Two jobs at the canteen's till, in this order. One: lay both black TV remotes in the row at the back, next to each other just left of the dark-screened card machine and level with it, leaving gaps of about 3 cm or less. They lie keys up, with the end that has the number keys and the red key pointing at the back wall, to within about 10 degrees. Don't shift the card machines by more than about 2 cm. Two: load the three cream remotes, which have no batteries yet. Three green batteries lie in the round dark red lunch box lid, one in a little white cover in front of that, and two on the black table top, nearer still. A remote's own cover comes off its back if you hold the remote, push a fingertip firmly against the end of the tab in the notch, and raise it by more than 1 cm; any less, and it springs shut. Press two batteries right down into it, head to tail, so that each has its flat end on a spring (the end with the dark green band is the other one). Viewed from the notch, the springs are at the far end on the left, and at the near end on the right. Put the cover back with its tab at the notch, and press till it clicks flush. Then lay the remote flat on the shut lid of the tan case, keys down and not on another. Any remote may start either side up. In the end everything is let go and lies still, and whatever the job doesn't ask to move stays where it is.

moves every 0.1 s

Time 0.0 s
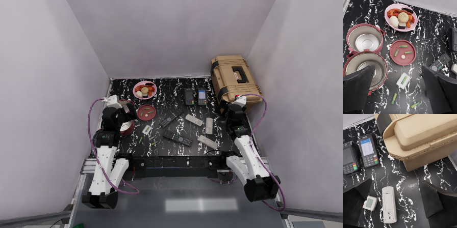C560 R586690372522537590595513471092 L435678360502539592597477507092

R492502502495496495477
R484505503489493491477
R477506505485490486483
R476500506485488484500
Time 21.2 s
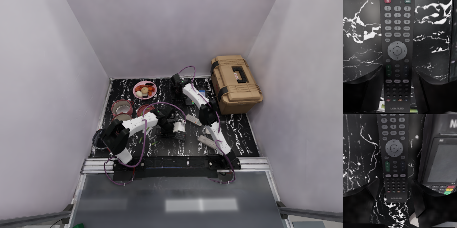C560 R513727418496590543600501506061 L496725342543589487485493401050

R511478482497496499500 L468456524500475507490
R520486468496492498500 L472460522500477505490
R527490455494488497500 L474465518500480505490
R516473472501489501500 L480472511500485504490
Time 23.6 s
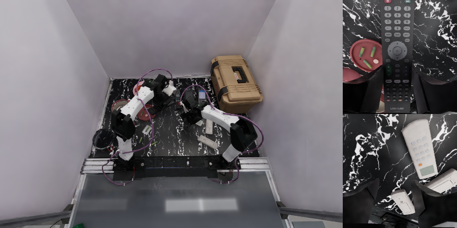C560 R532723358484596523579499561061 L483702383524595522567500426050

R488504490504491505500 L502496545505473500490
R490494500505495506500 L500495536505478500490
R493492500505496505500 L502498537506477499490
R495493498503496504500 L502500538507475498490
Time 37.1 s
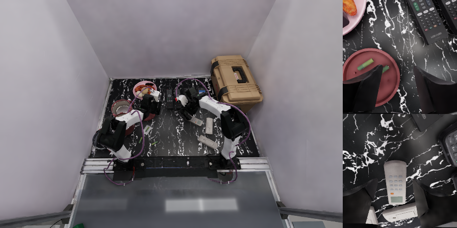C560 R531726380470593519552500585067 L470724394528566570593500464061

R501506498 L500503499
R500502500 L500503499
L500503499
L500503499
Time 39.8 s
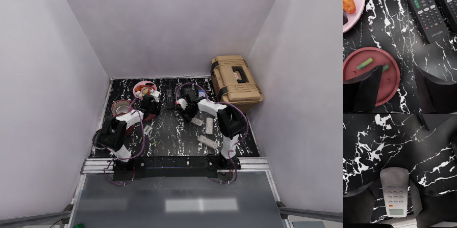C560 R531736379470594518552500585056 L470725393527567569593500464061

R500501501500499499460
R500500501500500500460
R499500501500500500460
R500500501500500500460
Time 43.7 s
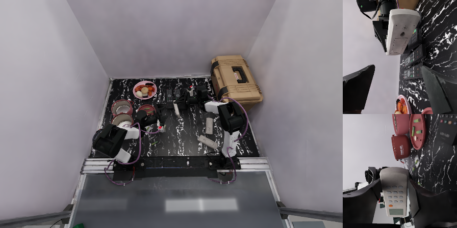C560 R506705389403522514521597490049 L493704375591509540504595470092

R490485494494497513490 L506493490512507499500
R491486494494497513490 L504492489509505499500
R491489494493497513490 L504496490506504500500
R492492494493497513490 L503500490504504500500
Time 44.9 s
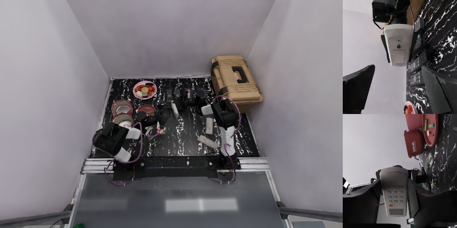C560 R502705389401507510505597477049 L495702372594505535503598479092

R500490497
R500491499
R500491500
R500495501
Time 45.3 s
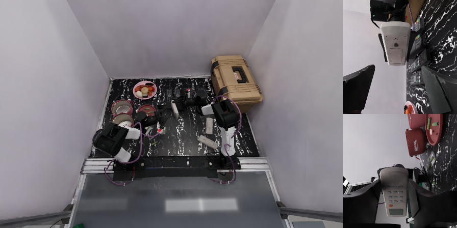C560 R502703388401506509504598479049 L495702372594505535503598478092

hold
hold
R500502501
R500502501
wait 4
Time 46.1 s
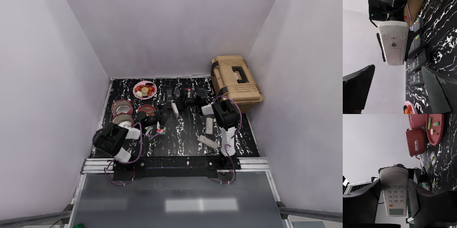C560 R502703388401506509504598479049 L495702372594505535503597478092

hold
L507498503501500499500
L514496506
L519495509502500499500
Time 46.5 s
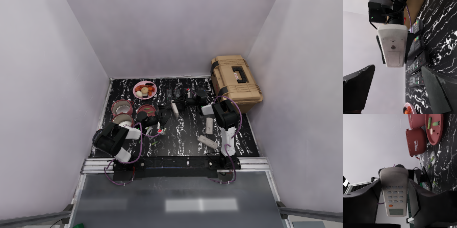C560 R502703388401507509504598479049 L497702371594505533502598478092

L520494513
L513495513502498499500
L510497512501497499500
L510497510501497499500
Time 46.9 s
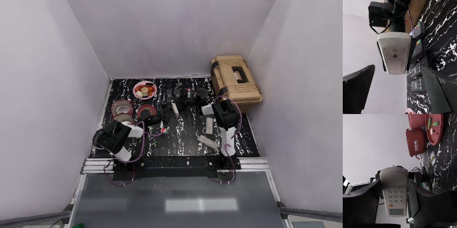C560 R502703388401507509504598479049 L501701373594505533502598479092

L512498510
L509498509
L507498510
L508497510
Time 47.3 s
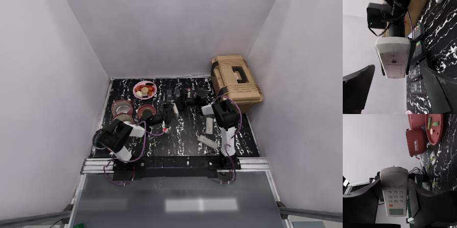C560 R502703388401507509505598479049 L504702374594505533502598479092

L510496510
L510497509
L507497508
L504498508
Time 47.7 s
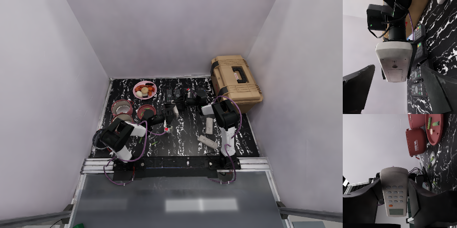C560 R502703388401507509505598479049 L506701374594505533502598479092

L503498508
L503498508
L503498507
L503497507
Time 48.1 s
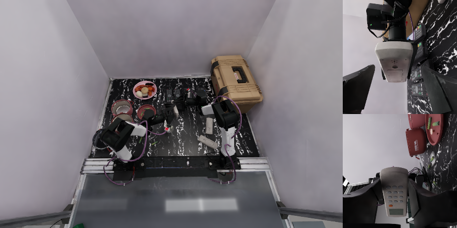C560 R502703388401507509505598479049 L506701375594505534502598479092

L502498505501499499460
L501498503501499499460
L500498501501500499460
L500497501501500499460
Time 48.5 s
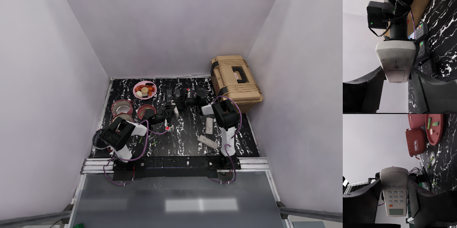C560 R502703388401507509505598479049 L507701376594504535503598480049

L500499500500500499460
L500499500500500500460
L500499500500500500460
L500499500500500500460
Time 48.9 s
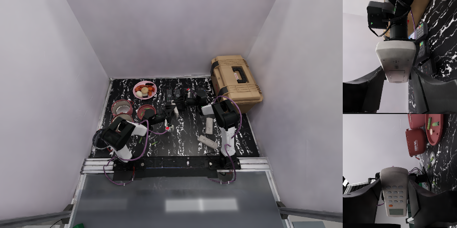C560 R502703388401507509505598479049 L507701376594504535503598480048

hold
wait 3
R500499500500500500538
R500500501500500500538
R500500500500500500535
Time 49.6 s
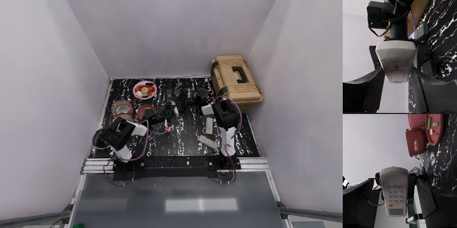C560 R502703388401507509505598479083 L507701376594504535503598480048

hold
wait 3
R511500503
R522500506
R531500508
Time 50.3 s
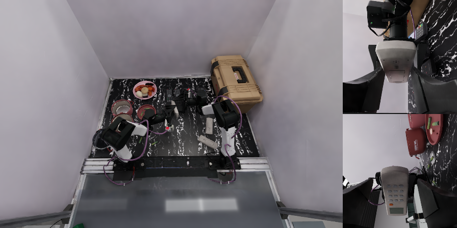C560 R504703389401507509504598479085 L507701376594504535503598480048

R538500509
R535502507505499494500 L490499497
R528503502509498487500 L481499495
R522503498512497481500 L477503491498500508490
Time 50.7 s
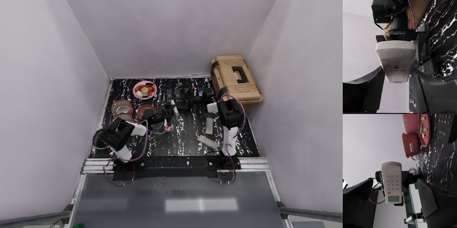C560 R514704393401512512510598481085 L505700376593504536503598480048

R521498496516496478500 L476511486495500516490
R522502496516496477500 L484520482493500524490
R525513496513497475500 L490533480491501529490
R527521494510497474500 L495543483489500532490
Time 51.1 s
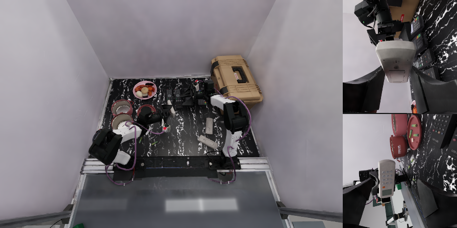C560 R518701395405529513529596501085 L500698373591519537489597478048

R527523493510497473500 L497547484489499534490
R527519492511495473500 L497546483489499534490
R527517493512494474500 L495542484491499534490
R525517493512493474500 L495537485492499533490
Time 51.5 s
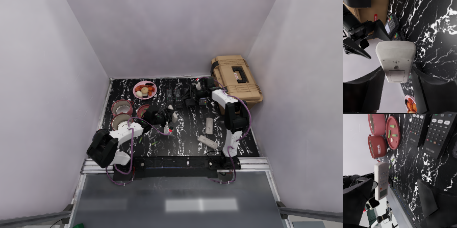C560 R522705396413547515548587511085 L502706369583544534465589470048

R523520493511493474500 L494535486492499533490
R518516493507494480500 L495536486492499533490
R512512492503495487500 L493540487491499534490
R508507492501497493500 L492541487490499535490
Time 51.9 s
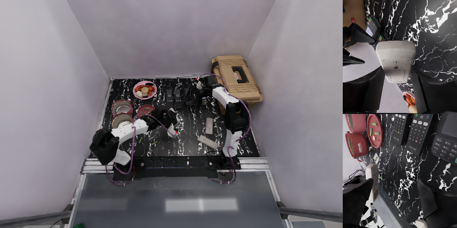C560 R527708396423561517564574521085 L505710366568566532444575465048

R504505492499497496500 L491539487490500534490
R502504493499498498500 L491536487491500534490
R501502493 L490535486491500533490
R500501495 L490535485490501534490
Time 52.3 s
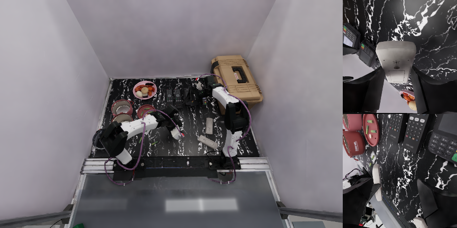C560 R528709395425564516566572522085 L507718363544586525424550460048

R500501496 L489534485490500534490
R500500497 L487534486489500534490
L485533485489499534490
L482533486488499534490
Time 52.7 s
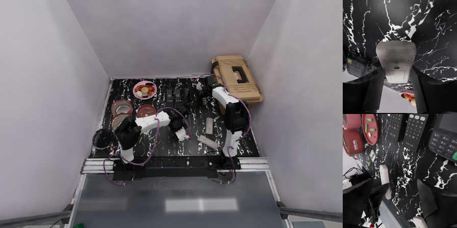C560 R528710395425564515566572523085 L510725362519596519413526458048

L480532486488499534490
L478525487490499527490
L476517488492499519490
L476510488494499513490
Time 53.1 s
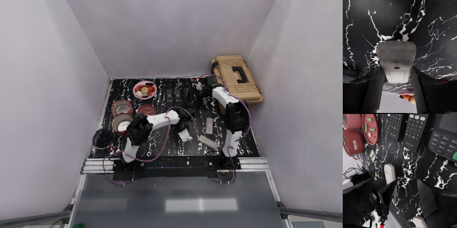C560 R528710395425564515566572523085 L510730361502599514410508457048

L480507490495499510490
L485512492496500508490
L487516493496500507490
L489518494496500506490
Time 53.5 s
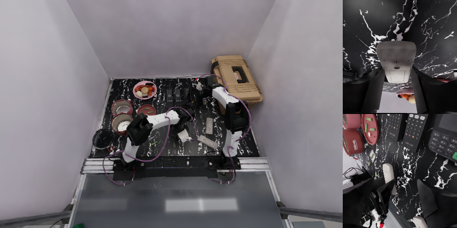C560 R528710395425564515566572522085 L508730360499599513410504456048

L489521494496500506490
L489523494496500505490
R500498500 L489524493497500505490
R499498500 L489525493497500505490
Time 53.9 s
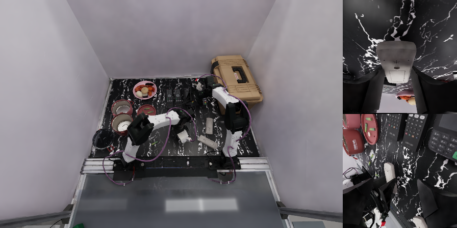C560 R528710394425564515566572522085 L508733360497599512410503456048

R499498500 L491525494497500505490
R499498501 L491523495497500505490
L491521495497500505490
L490518494497501504490
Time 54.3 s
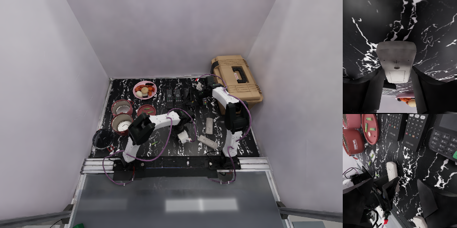C560 R528710394425564515566572522085 L508735360497599512410503456048

L489516493497501504514
L489515493497501505513
L490513493497501505513
L490512494497501504500
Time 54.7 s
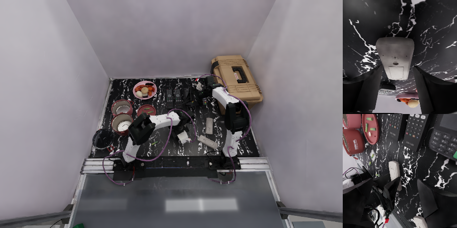C560 R528710394425564515566572522085 L508736360497599512410502456060

L491512494497501504500
L493510495497500503500
L497506497
L499503498
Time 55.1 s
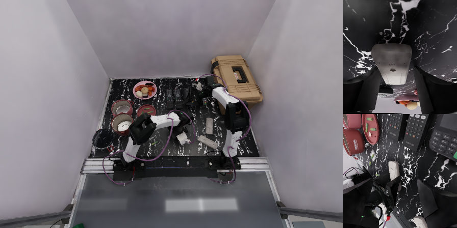C560 R528709394425564515566572522085 L506739359494599510410500456060

L499501499
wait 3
L500501498
L500501498
hold
L500492499
L500484499
L500476499
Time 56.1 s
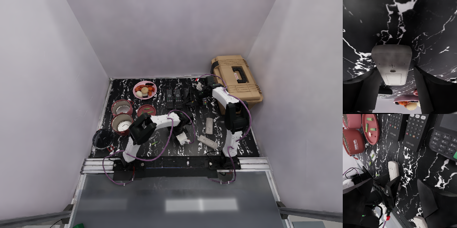C560 R528709394425564515566572522085 L505739358493599509410498456061

L502468501
L504461503
L504458503
L494454506504495496500
